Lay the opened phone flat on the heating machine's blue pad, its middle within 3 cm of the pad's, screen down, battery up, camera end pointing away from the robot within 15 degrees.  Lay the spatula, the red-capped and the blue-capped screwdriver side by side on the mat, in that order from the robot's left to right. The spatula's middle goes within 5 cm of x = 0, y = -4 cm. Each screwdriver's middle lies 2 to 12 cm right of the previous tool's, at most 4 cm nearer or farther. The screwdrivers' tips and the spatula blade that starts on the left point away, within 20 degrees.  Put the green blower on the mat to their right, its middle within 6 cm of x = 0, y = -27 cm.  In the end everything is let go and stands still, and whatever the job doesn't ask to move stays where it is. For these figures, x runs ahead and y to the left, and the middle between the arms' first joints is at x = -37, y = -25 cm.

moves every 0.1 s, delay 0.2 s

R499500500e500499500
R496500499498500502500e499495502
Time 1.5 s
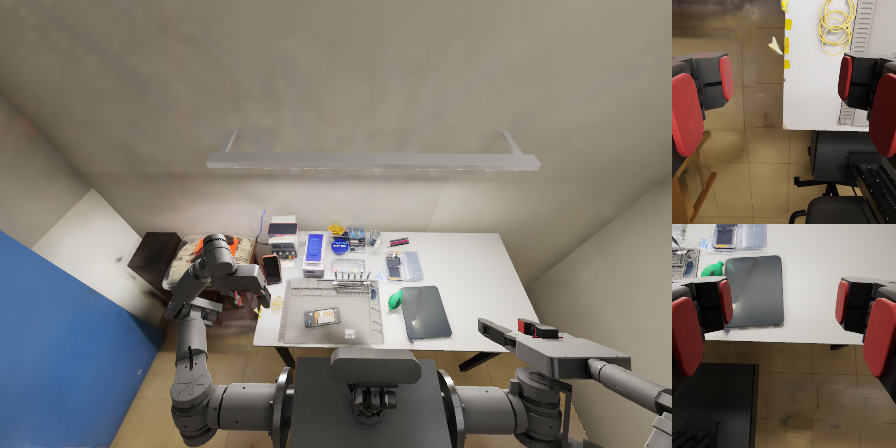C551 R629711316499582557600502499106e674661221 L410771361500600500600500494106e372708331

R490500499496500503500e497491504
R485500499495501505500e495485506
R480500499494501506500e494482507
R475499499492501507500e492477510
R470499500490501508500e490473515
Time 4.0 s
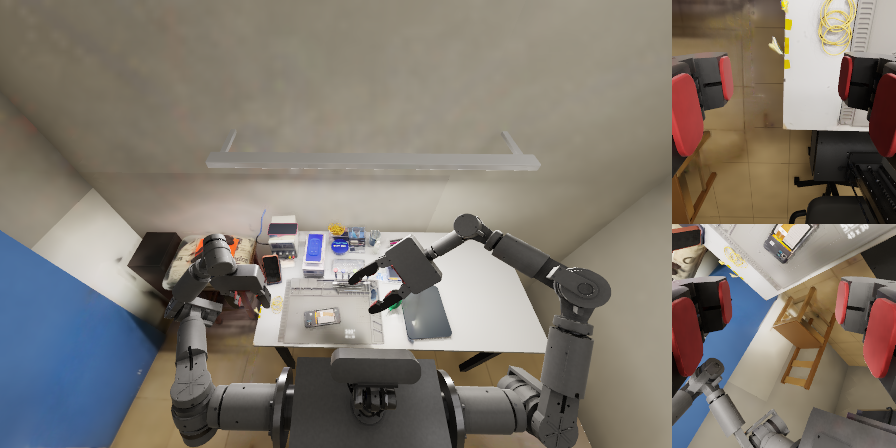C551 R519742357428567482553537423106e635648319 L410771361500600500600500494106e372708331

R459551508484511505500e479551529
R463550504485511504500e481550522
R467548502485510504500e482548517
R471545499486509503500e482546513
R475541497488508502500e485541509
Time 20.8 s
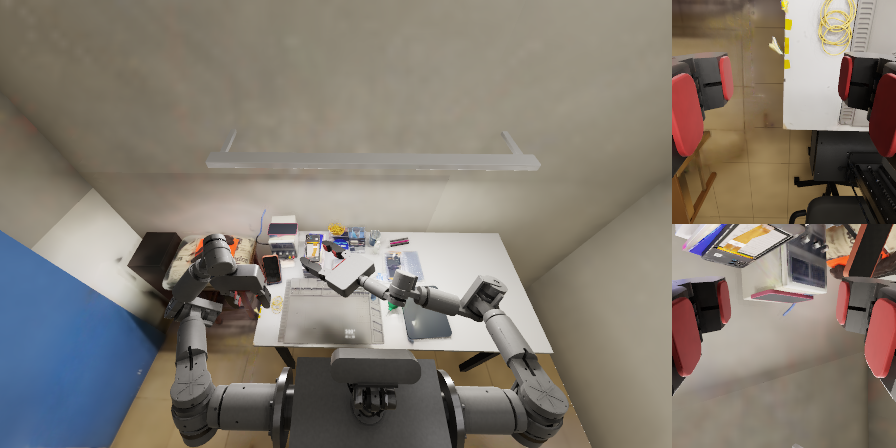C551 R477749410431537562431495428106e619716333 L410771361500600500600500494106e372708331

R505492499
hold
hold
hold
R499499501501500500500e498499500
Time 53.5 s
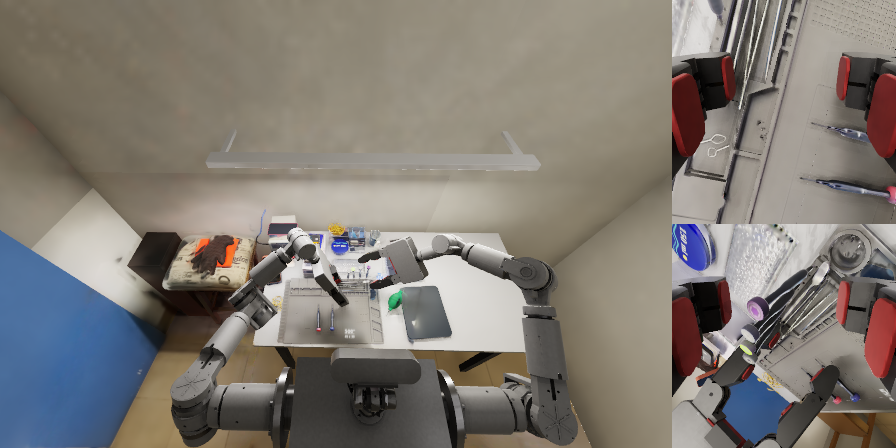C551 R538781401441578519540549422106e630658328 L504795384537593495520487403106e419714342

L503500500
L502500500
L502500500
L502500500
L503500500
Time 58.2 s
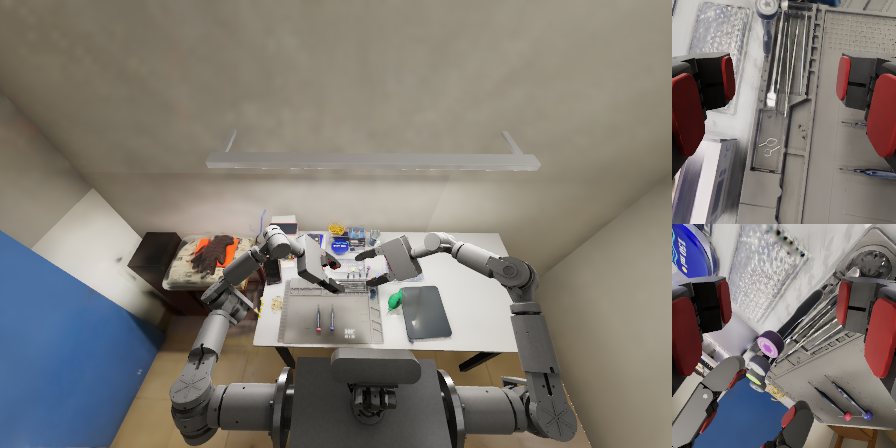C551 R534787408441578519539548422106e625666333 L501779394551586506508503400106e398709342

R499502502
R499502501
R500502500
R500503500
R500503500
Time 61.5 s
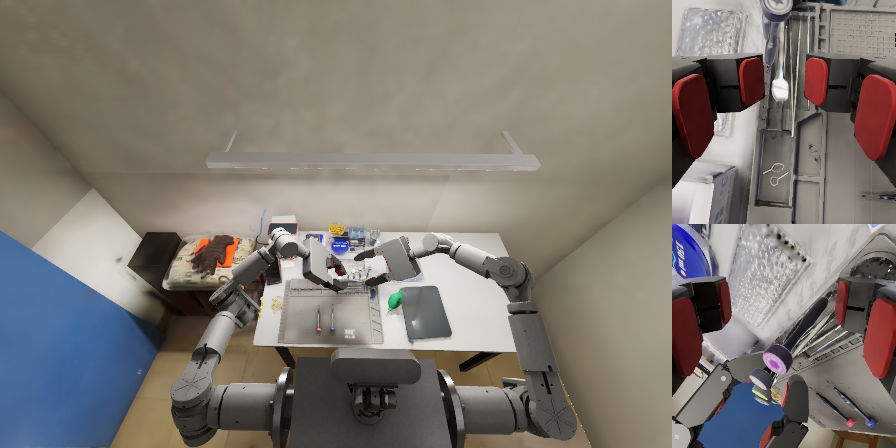C551 R534790409441578519539549422106e625669334 L508787395553584504502503400011e404712342

hold
hold
hold
hold
R502495499 L500497499
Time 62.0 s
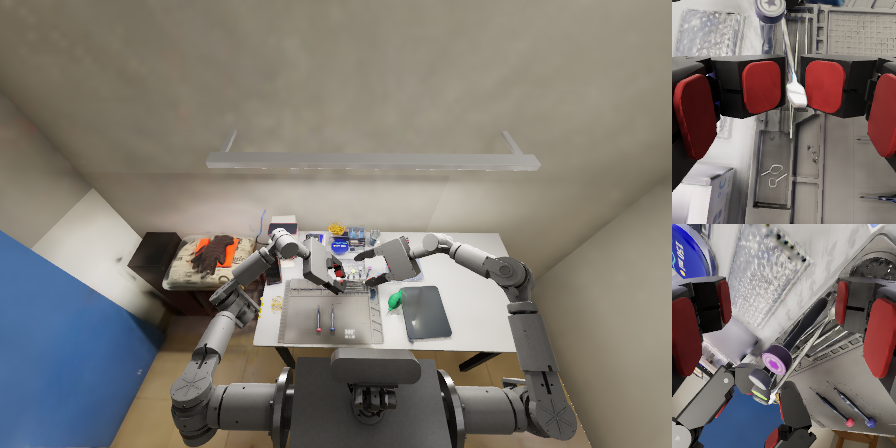C551 R534790409441578519539549422106e625668333 L508787395553584503501503400002e404712342

R503490499 L499494498
R504488498 L498493497
R505487499 L498492498
R506486498 L498493498e503503500
R506486497 L498493497e504504499
R506486498 L498494497
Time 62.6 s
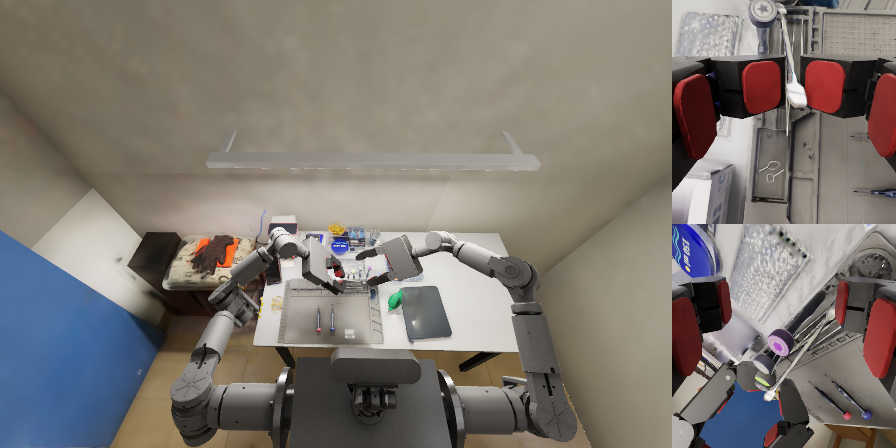C551 R536785408441579519540549422106e626665332 L507784394553585503501503400002e403712342

R505487498 L498493497
R503492499 L498496498
R512476493 L496479492
R522458486 L492462485
R528452481 L491452481e496487502
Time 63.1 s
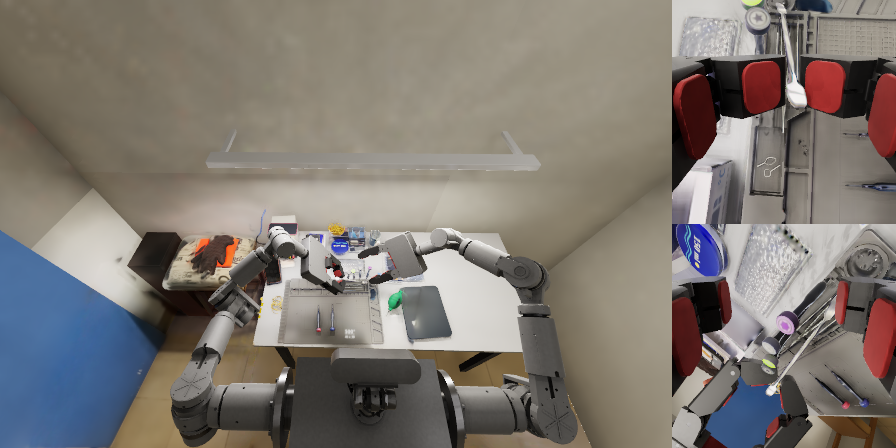C551 R539778405441579518541548422106e631658328 L505780391553585503501503400002e402711342

R530454478 L490452480e499487502
R518474485 L494472488
R505491497 L498492497
L499500500
hold
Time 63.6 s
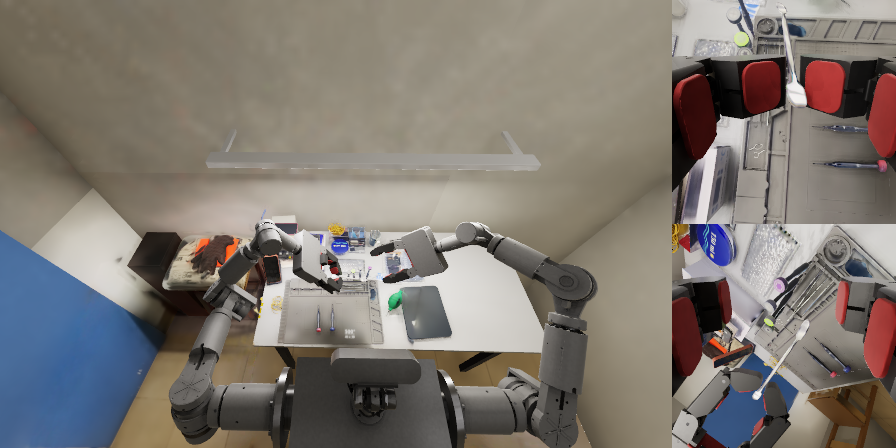C551 R550760398441578519540549423106e639646318 L502761385554584503501504400002e400706343

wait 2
L500501500e502499501
L498502498501503502499e503499501
L495504496502507503499e505498501
L493505494504511504499e505498501
L490506492505513505499e506498501
L488507490506516506499e508498501
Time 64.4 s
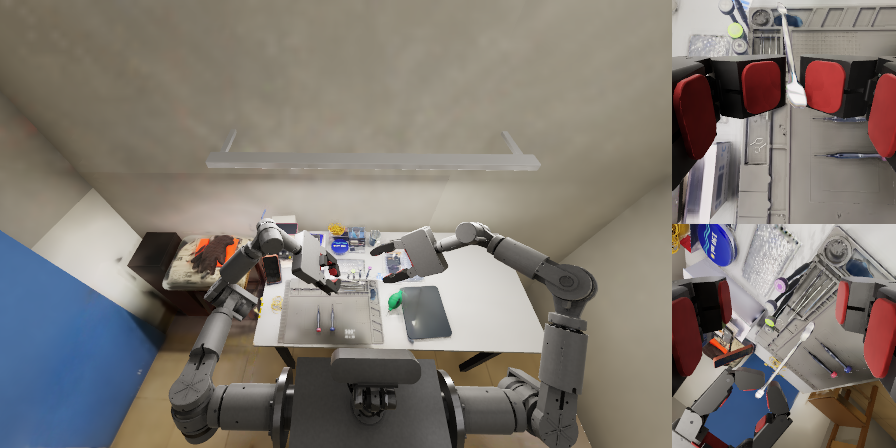C551 R550760398441578519540549422106e639646318 L500764383550586501492506401002e402706343

L486508489506519507499e509498502
L484508488506521507499e510497502
L482508486506522507499e510498502
L480508485506524508499e511498501
L479506485506526508499e513497502
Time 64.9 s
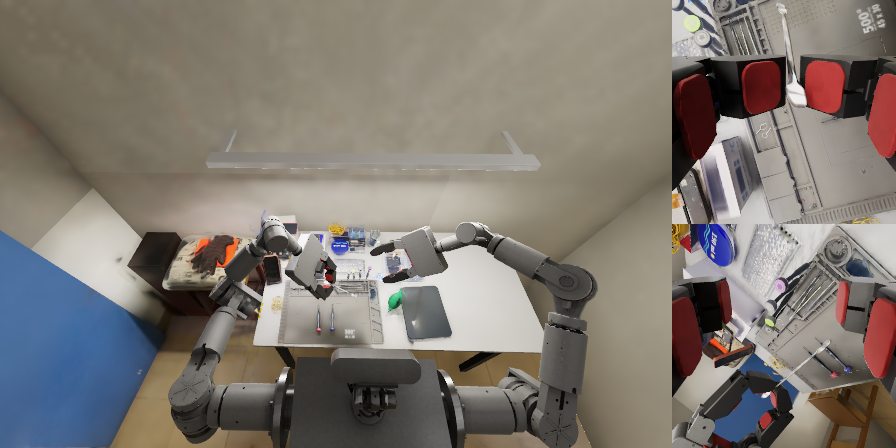C551 R550760398441578519540549422106e639646318 L492768377539592496457514411002e407704344

L478505484505527507499e513496501
L477504483504527507499e512496501
L477503483503527507499e513496501
L477501484502527506499e514495501
L477499484501526506499e513496501
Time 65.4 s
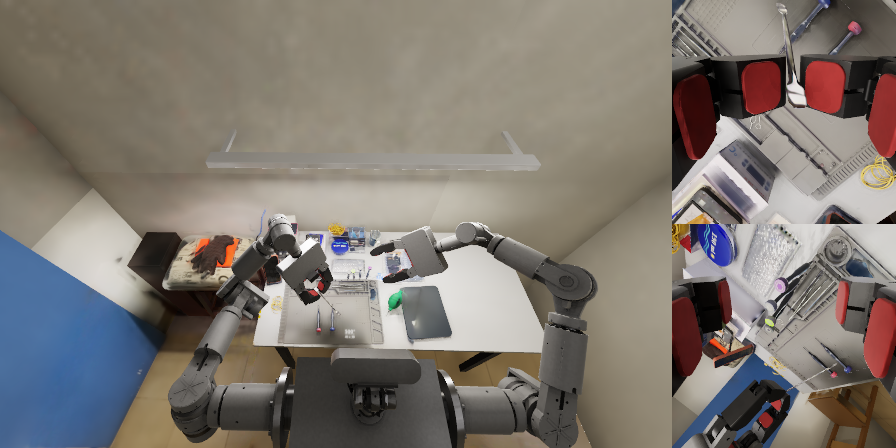C551 R550760398441578519540549422106e639646318 L480770369522597489418512444002e413703345

L477498485500525505499e512495500
L479498486500524505499e511496500
L481497487499521504499e510496500
L483496489499519503499e509497500
L485497491499516503499e508497500
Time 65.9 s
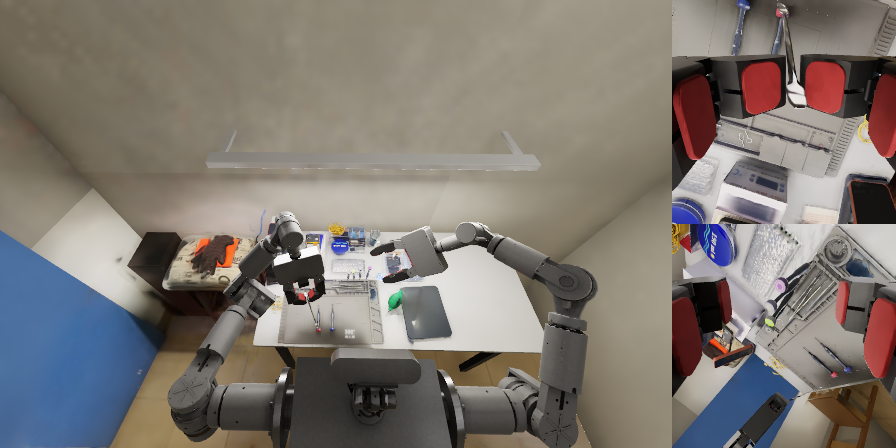C551 R550760398441578519540549422106e639646318 L468769362507598483401504486002e419701345

L488497492498513502499e507497500
L491497494498509502499e505498500
L495498497499505501499e503499500
Le501500500
hold
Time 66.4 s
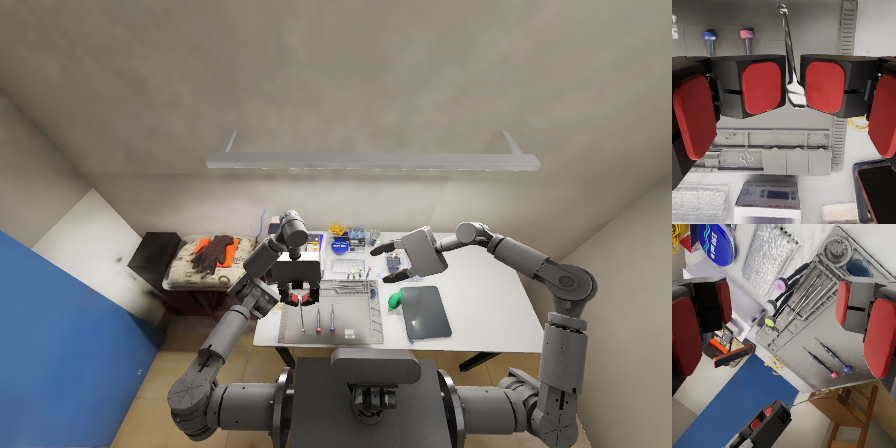C551 R550760398441578519540549422106e639646318 L463768359499598479400501506002e422699345

hold
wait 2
L500506500
L500512500
L500515500
L500511500e487499501
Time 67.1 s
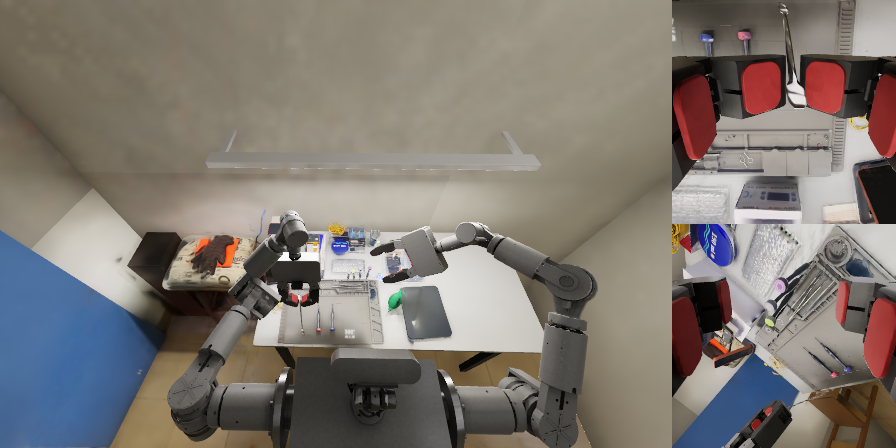C551 R550760398441578519540549422106e639646318 L463770358499598479400501507002e421700345

L500511500e486498502
L500512500
L500512500
L500511503
L500511507
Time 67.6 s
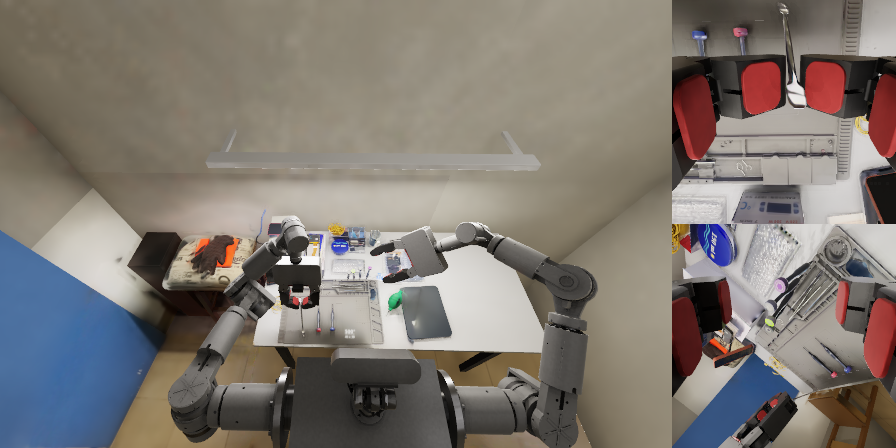C551 R550760398441578519540549422106e639646318 L463776358499598479400501507002e418702345

L500510508
L500510509
L500510510
L500507507
L500507507
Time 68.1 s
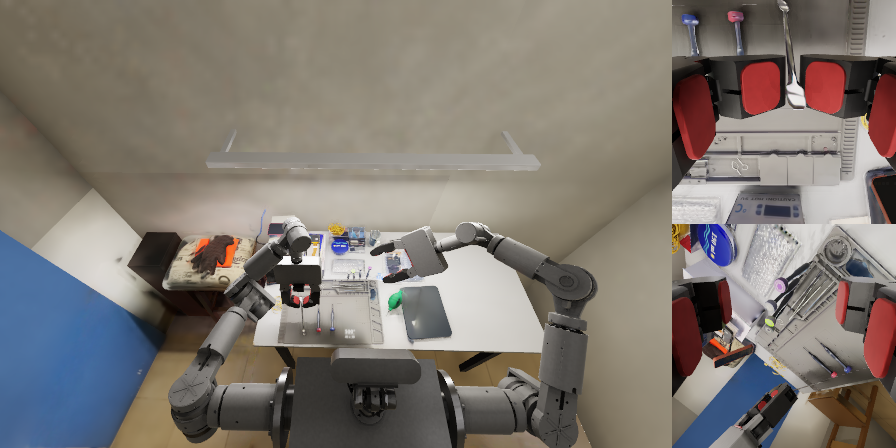C551 R550760398441578519540549422106e639646318 L462781363500598479400501506002e418704345

L500510508
L500508506
L500508506
L500510508
L500508506
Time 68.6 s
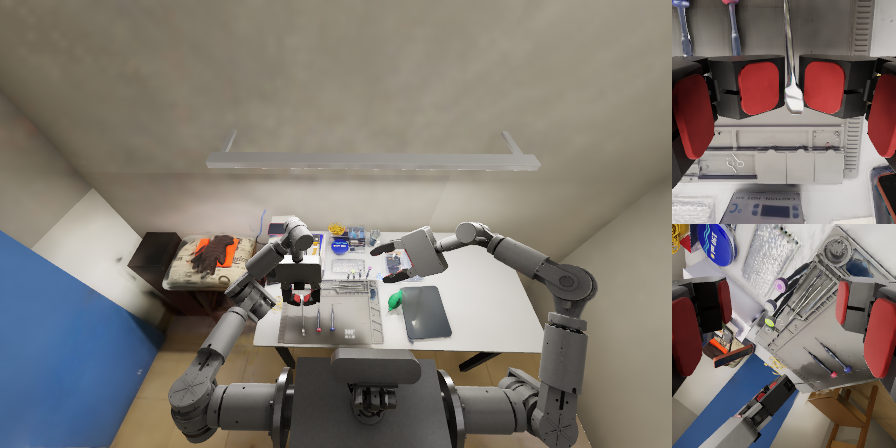C551 R550760398441578519540549422106e639646318 L462785366500598479400501506002e419704344

L501509505
L501511507
L500508505
L500509505
L500512506
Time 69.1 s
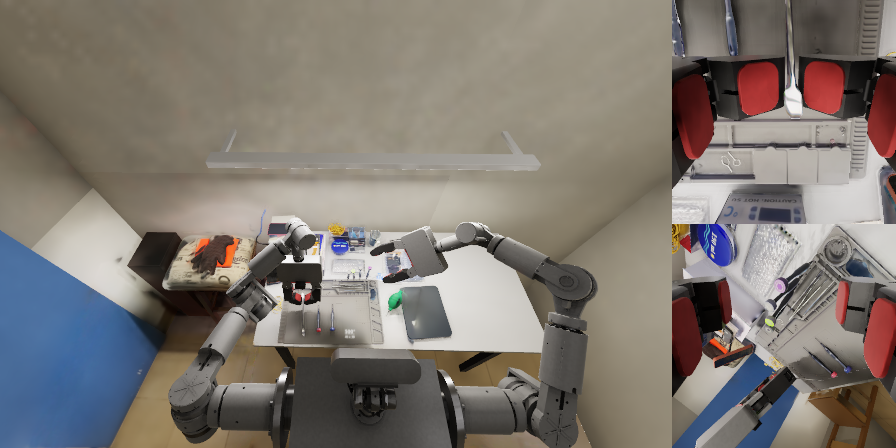C551 R550760398441578519540549422106e639646318 L463790369500598479400501506002e420704344

L500509504
L500509504
L500512505
L500509504
L500509503e504507498
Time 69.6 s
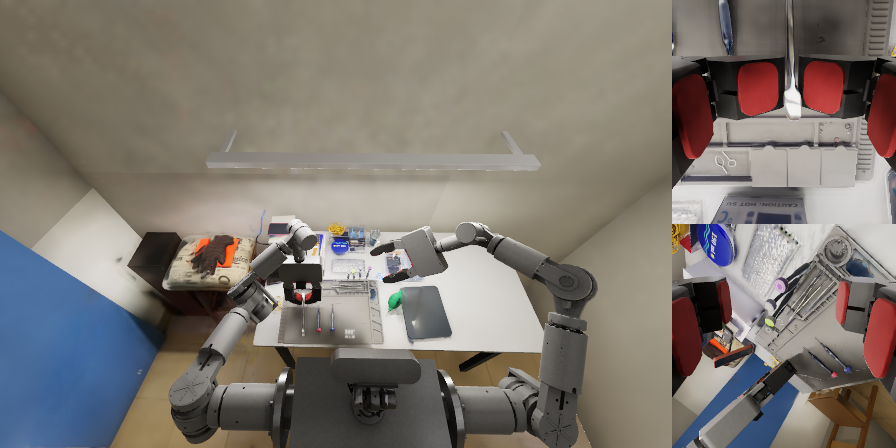C551 R550760398441578519540549422106e639646318 L463796372500598479400501506002e421705344

L500512503e504508498
L500510502
L500502502501500500514
L500497501501500500506
L500497500500500500510
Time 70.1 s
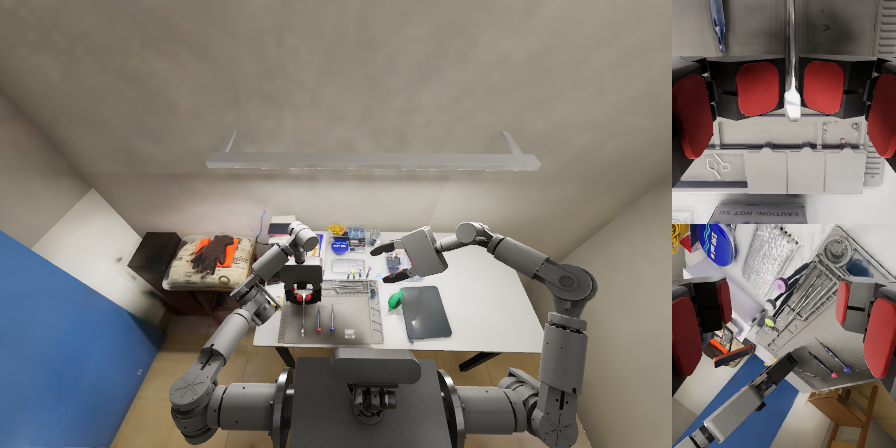C551 R550760398441578519540549422106e639646318 L463800373500598480400501507002e422707344

L500498500500500500509
L500498500500500500517
L500497499500500500517
L500497500500500500507
L500497500500500500512
